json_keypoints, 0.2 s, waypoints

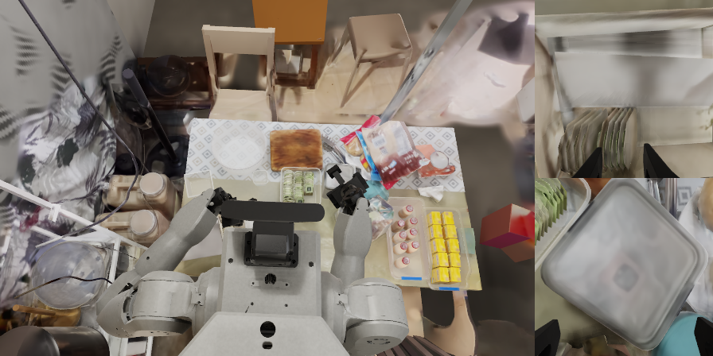R 444 -255 145, 55 0 -83, 51 -79 34, 89. L 322 128 67, -9 -30 -95, -96 -22 16, 27. Camera -33 -4 1369, 38 2 -93, 4 -100 -1
{"right": {"points": [377.2, -255.7, 245.0, 415.6, -212.1, 126.6, 471.6, -298.3, 163.4]}, "left": {"points": [333.1, 163.2, 180.7, 299.4, 122.5, 70.5, 344.6, 132.7, 62.9]}}

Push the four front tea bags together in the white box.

{"right": {"points": [377.5, -253.5, 245.0, 415.9, -209.9, 126.6, 471.9, -296.1, 163.4]}, "left": {"points": [326.1, 161.0, 179.9, 291.8, 120.1, 69.9, 337.3, 130.2, 62.1]}}
